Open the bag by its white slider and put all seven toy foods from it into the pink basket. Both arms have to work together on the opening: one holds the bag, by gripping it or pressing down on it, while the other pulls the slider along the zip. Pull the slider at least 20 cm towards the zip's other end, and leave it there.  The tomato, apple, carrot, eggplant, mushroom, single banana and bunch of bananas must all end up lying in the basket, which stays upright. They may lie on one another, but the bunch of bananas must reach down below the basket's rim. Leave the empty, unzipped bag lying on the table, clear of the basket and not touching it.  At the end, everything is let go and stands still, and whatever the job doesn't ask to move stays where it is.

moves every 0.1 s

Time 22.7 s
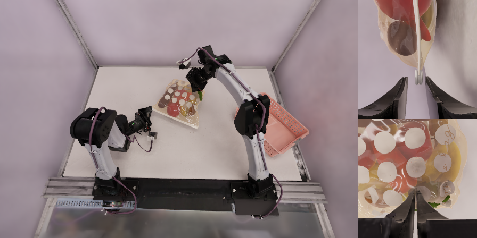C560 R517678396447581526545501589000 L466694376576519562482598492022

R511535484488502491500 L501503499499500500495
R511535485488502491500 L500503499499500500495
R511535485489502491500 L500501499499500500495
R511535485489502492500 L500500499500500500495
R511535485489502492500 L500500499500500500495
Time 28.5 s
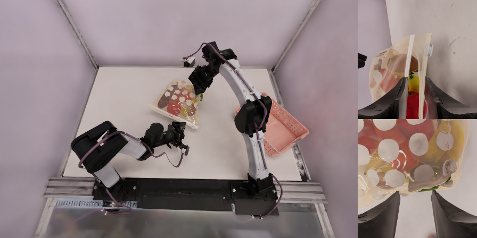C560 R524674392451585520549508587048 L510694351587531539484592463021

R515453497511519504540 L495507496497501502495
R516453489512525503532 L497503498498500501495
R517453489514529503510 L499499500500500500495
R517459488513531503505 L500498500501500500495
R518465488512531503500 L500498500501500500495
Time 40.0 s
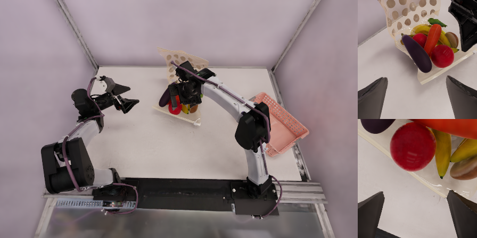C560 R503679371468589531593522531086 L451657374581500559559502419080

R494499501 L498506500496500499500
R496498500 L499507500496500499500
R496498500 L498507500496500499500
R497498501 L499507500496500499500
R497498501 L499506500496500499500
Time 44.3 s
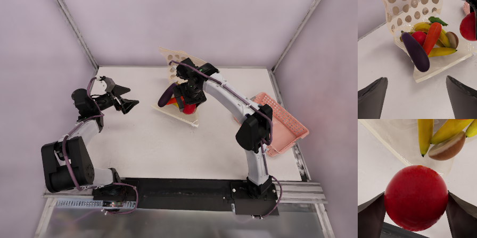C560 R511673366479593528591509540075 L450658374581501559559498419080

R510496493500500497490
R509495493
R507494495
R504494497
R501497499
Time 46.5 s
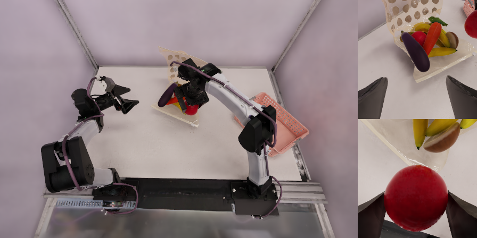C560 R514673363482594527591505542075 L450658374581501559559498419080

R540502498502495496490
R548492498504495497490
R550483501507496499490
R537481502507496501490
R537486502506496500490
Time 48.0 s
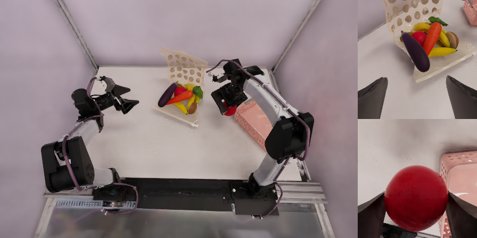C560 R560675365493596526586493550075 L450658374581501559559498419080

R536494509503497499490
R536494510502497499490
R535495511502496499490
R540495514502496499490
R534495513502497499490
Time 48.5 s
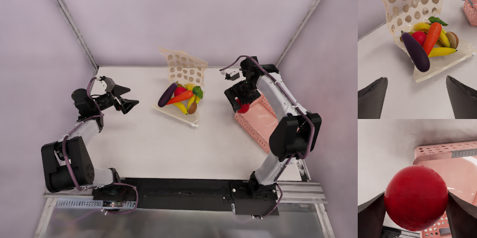C560 R576675369496596527586490550075 L450658374581501559559498419080

R533496516502497499490
R533497516501496499490
R539497519501496499490
R535496515
R534497514501497499490
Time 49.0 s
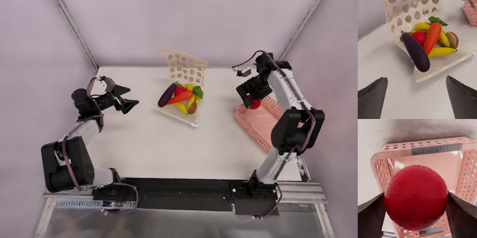C560 R590675375499596528585486551075 L450658374581501559559498419080

R532498515502497498490
R537499518503497498490
R534499516502498499490
R533507518504499499490
R529514521505499499490
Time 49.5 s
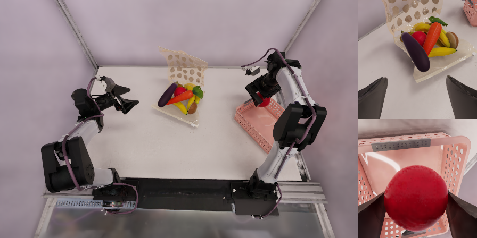C560 R602677379501596529584483552075 L450658374581501559559498419080

R530521523506500499490
R524533518505500500490
R517543511503501501490
R509546505
R503543501500500502490
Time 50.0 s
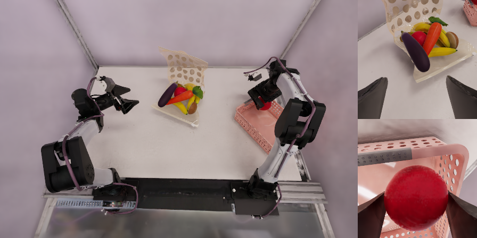C560 R609689382503596529584482551075 L450658374581501559559498419080

R501540497499501503490
R501527498
R502516500
R502506503
R502502503
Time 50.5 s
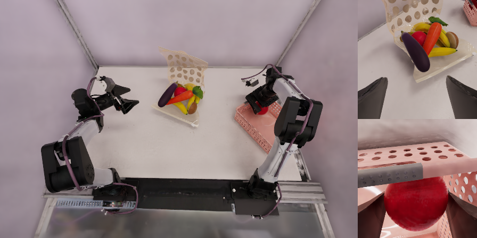C560 R609698381502596528584483552075 L450658374581501559559498419080

R502503498500501502514
R501504494498501503510
R499490490496501503510
R496476486494501503500
R490454488496503503500
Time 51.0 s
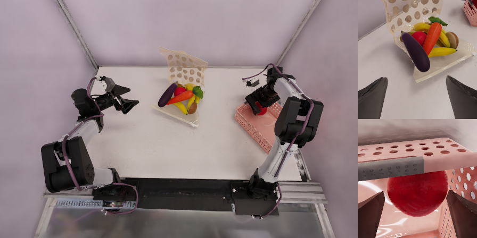C560 R609696379501597525584486552084 L450658374581501559559498419080

R486433494499505502500
R473436495505512504466
R462444492508519506466
R451462484508522508475
R449473482507523508500
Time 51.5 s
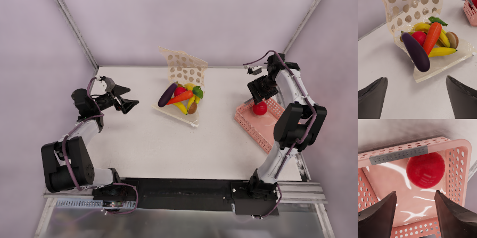C560 R599679379500595532591487540051 L450658374581501559559498419080

R454485480506523508500
R457489484506523507500
R458489486508523506500
R457487488509523506500
R468486491509519505500
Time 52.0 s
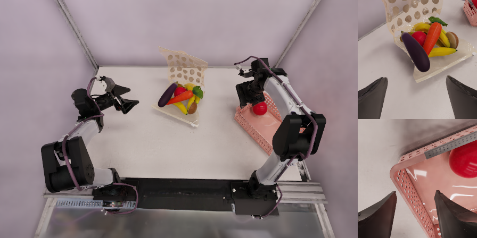C560 R581678372499594535598493520051 L450658374581501559559498419080

R468486492509520505500
R468487491509521505500
R462489488508522505500
R466489490508518504500
R467488491509519505500
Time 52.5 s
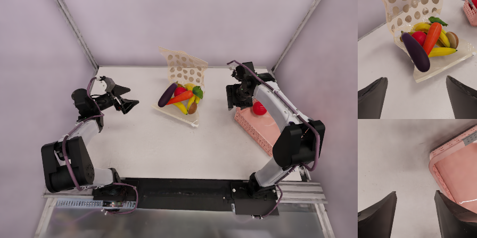C560 R566676367500592540600498504051 L450658374581501559559498419080

R468489490509521505500
R464490488509522505500
R469489491509519505500
R469489492509519505500
R469490492509521505500
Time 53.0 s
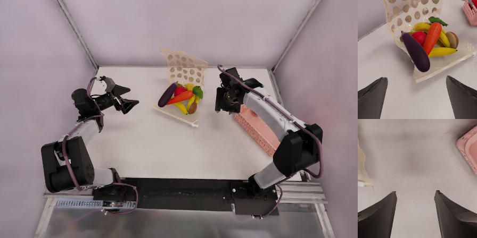C560 R552676362502590544599504487051 L450658374581501559559498419080

R464489491510522506500
R472490493509518505500
R473491496509519505500
R472492500509521505500
R467492501510521506500
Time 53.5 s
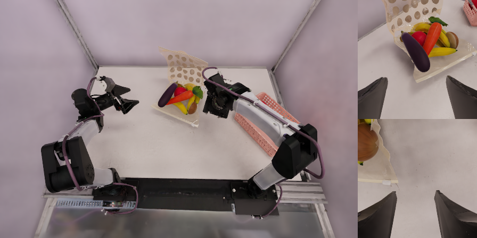C560 R539675358505587549595511471051 L450658374581501559559498419080

R459494505510522507500
R458494511510524508500
R468493515510522506500
R470494518510524506500
R470495520510525507500
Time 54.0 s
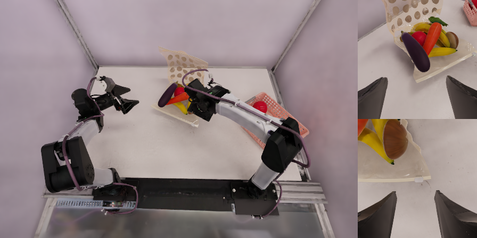C560 R522676359507584554587521455051 L450658374581501559559498419080

R478494518509521505500
R477498520509522505500
R478499523509524505500
R482497522509521504500
R480500523508521503500
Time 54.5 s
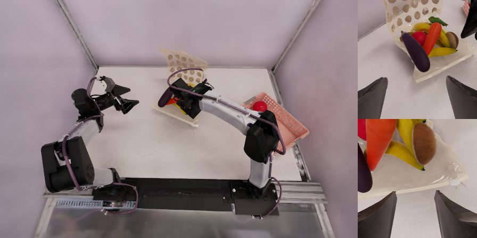C560 R511679366512581557573532439051 L450658374581501559559498419080

R483500520507521502500
R484497521508520502500
R487499517507516501500
R493499512506513500500
R493495512506510500500
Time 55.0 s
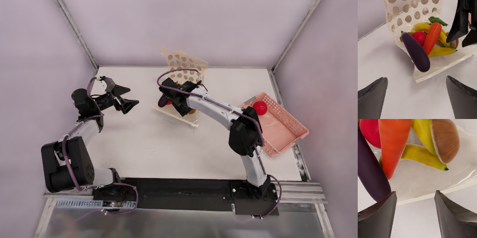C560 R502681373517580558560538429051 L450658374581501559559498419080

R494494511505509499500
R495495508505507498500
R497496507504506498500
R499497505504505497500
R499496506504505497500
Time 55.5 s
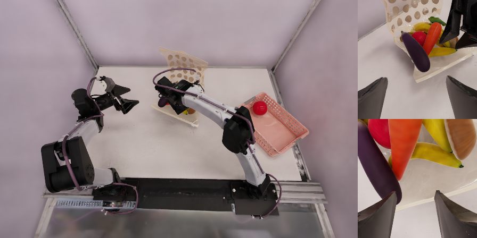C560 R498681376518579559555542427051 L450658374581501559559498419080

R499495506504505497500
R500495505504505497500
R502495502503504497500
R505495501503503496500
R506494500503503496500
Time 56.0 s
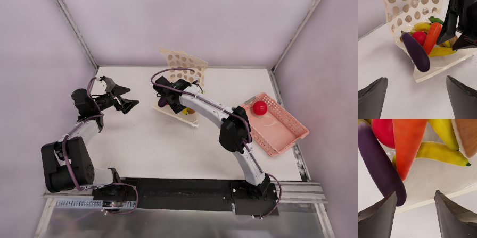C560 R496682377519579559553543426051 L450658374581501559559498419080

R505494501503503496500
R505494501503503496500
R504495501503502497500
R504498500502501497500
R504500500
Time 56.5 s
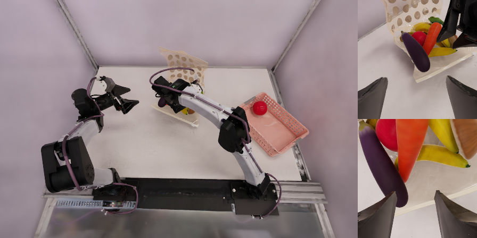C560 R497680377522576561552543427051 L450658374581501559559498419080

R503500500
hold
hold
hold
hold
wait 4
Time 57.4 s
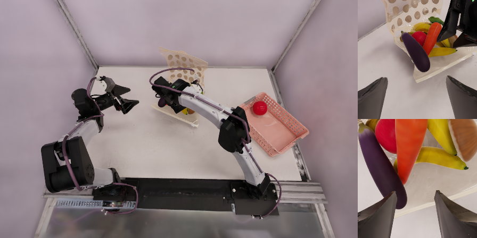C560 R498680377523576561553543427051 L450658374581501559559498419080

hold
hold
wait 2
R494502512504498503500
R490506523507496505500
R490515533510495504500
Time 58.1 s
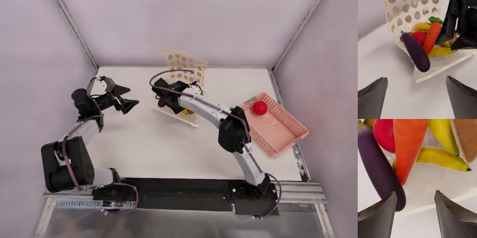C560 R497684379522575562554544428051 L450658374581501559559498419080

R492518540511494504500
R496511536510495504500
R500514535508497502500
R501518533506497501500
R503523530503498500500
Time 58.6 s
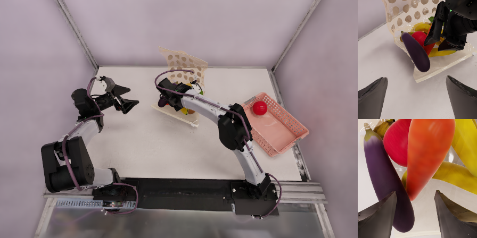C560 R497689388517571569555551434051 L450658374581501559559498419080

R509533528500500498500
R508530520
R504521513
R500510507499498500460
R500511504499498499460
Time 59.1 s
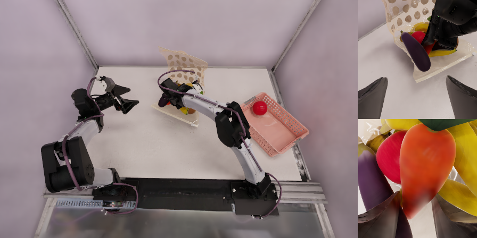C560 R499695393519570569556550434036 L450658374581501559559498419080

R503502501498498499460
R505493497498499499468
R507478489497496499469
R509464481496494499469
R513457470495488499490
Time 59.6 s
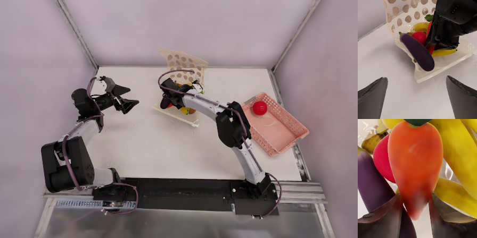C560 R500694391518572567559547434032 L450658374581501559559498419080

R517453462494483499490
R515459463494481499490
R514465464494481499490
R514472463493481499490
R518479461492482498490
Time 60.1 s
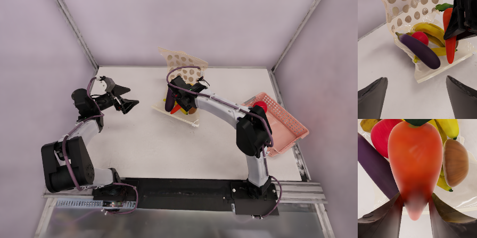C560 R507682377508577564572540443032 L450658374581501559559498419080

R514480468494485499490
R519470465495485500490
R524464458496484500490
R521470465496487500490
R513476478498491501490
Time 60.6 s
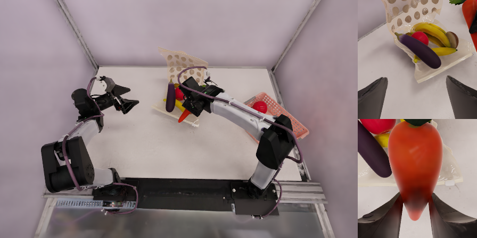C560 R514675365500580560581535453032 L450658374581501559559498419080

R504487492499495501490
R501499496498497500490
R501500497498498500490
R501500497
R501500498
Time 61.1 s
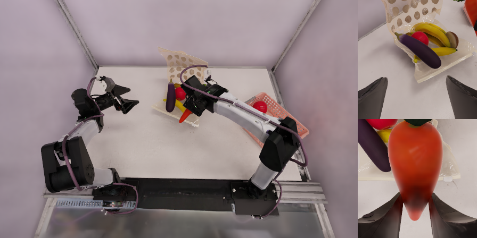C560 R515672363497581559582536456032 L450658374581501559559498419080

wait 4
R501498500
R501498500
R500497500
R500497500
R500497500
R500497500
R500497501
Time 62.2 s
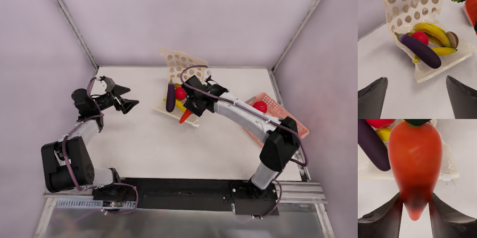C560 R515672363496581559582536456032 L450658374581501559559498419080

R500498501
hold
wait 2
R508500496498492499490
R516502492495484498490
R529503488493478497490
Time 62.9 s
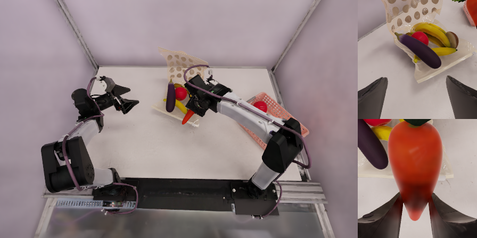C560 R519672362494583556585533460032 L450658374581501559559498419080

R536502487492474497490
R528503488493477498490
R527505486493476498490
R528507484492476497490
R531509483491476497490
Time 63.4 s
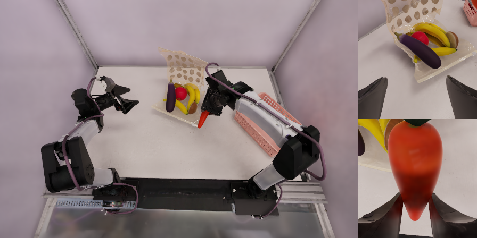C560 R534672359485587547593528477032 L450658374581501559559498419080

R536507485491476497490
R536506484491475497490
R535507483491476498490
R536507482491475498490
R537506481490474498490
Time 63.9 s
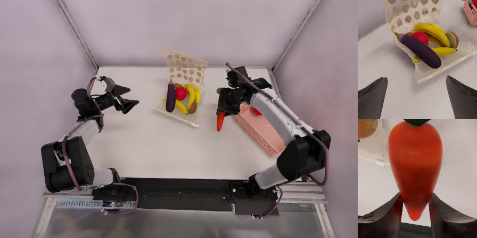C560 R551672357481591536597523495032 L450658374581501559559498419080

R533506482491476498490
R533504483491475499490
R533502486491475499490
R530501489492477500490
R532501491492477500490
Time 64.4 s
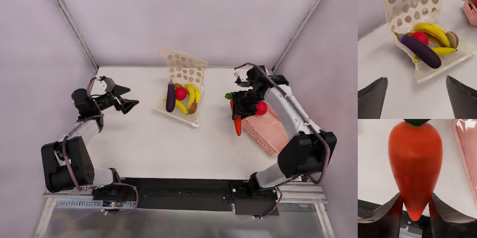C560 R567673352479595523597518515032 L450658374581501559559498419080

R533504491491476500490
R530504491491478501490
R532504492490477500490
R533503491490476501490
R529503493491478501490
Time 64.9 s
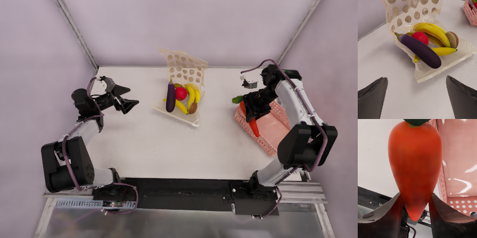C560 R582673350479597510593516534032 L450658374581501559559498419080

R533505493491478501490
R535507493491478500490
R530506496492480500490
R531513500493482499490
R531519503494483498490
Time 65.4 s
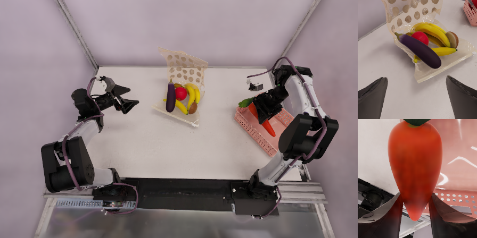C560 R596675349480598501585517551032 L450658374581501559559498419080

R523518504495486499490
R519528506497492500490
R514536508500496500490
R513544509501499501490
R510553505
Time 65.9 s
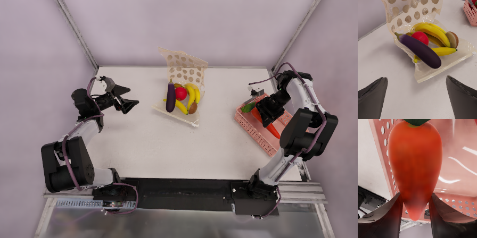C560 R603685349482598498581516556032 L450658374581501559559498419080

R506555505499500502490
R502552504
R499547500496500502490
R497542495494500503490
R497531495494500503490
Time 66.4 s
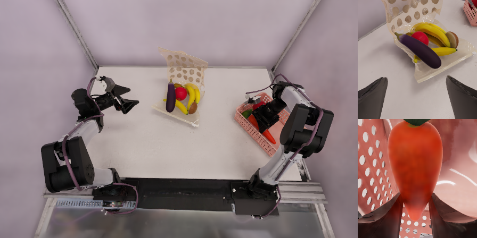C560 R604699349482598496581517556032 L450658374581501559559498419080

R497522495495500503490
R497514497496500502490
R497511497497500502490
R496510493495500503517
R495509490494500503517
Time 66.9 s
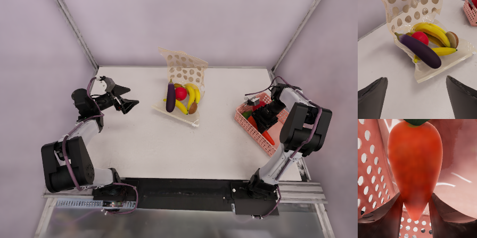C560 R604702349482598496581518555039 L450658374581501559559498419080

R493493487492501504517
R491477483490501504500
R488454485491502504500
R488434492494503503500
R475430502501508503514
